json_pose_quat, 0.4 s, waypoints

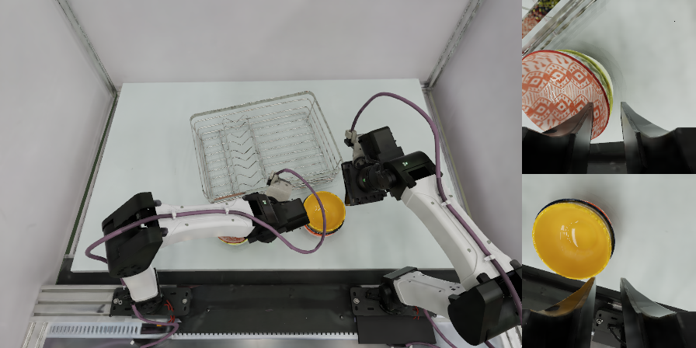R 214 -206 168, 38 22 -90, 25 -96 -13, 26. L 181 39 80, 57 9 -82, -29 -91 -30, 28. Camera -176 -5 945, 51 3 -86, 1 -100 -3
{"right": {"position": [0.214, -0.206, 0.168], "rotation": [0.090, -0.969, -0.109, -0.205], "gripper": 0.026}, "left": {"position": [0.181, 0.039, 0.080], "rotation": [0.106, -0.936, 0.184, -0.281], "gripper": 0.028}}

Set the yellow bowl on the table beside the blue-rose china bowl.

{"right": {"position": [0.216, -0.201, 0.169], "rotation": [0.084, -0.967, -0.092, -0.223]}, "left": {"position": [0.181, 0.040, 0.076], "rotation": [0.105, -0.937, 0.185, -0.277]}}
